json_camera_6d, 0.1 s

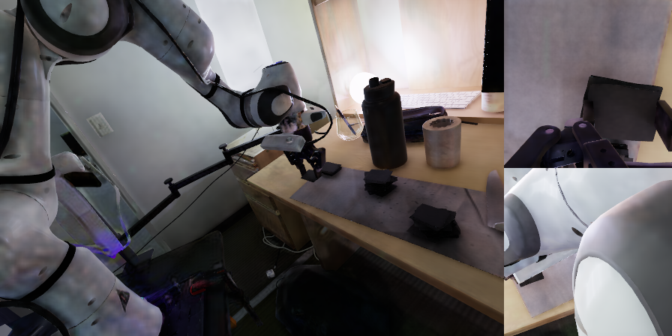R 186 18 779, 37 82 44, -65 -11 75, 51. Camera 457, -38 -82 -42
{"arm": {"position": [0.186, 0.018, 0.779], "rotation": [-0.661, 0.562, -0.498, -0.654, -0.105, 0.749], "gripper": 0.051}}

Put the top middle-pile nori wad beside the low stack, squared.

{"arm": {"position": [0.206, 0.033, 0.791], "rotation": [-0.672, 0.561, -0.483, -0.632, -0.096, 0.769], "gripper": 0.011}}
